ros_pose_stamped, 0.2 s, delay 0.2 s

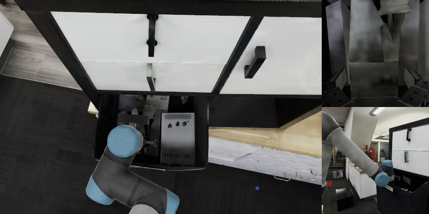R 567 -6 188, 20 2 -98, 9 -100 0, 85. Camera 402 -115 1051, 34 5 -94, 17 -99 1
pose: {position: {x: 0.5674, y: -0.0058, z: 0.1882}, orientation: {x: -0.994, y: -0.042, z: -0.099, w: 0.006}}
gripper: {position: 0.0849}

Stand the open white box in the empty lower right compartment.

pose: {position: {x: 0.5661, y: -0.0045, z: 0.1801}, orientation: {x: -0.994, y: -0.042, z: -0.096, w: 0.005}}
